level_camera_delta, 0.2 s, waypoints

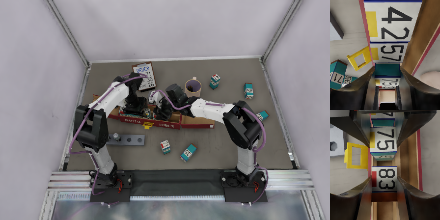R -79 875 464, -80 58 14, 17 1 99, 36. L -144 869 473, 6 100 1, 14 -2 99, 35. Camera 965, -4 87 49, 100 5 0

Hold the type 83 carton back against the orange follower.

R500500500500500500489 L500510501497502499489
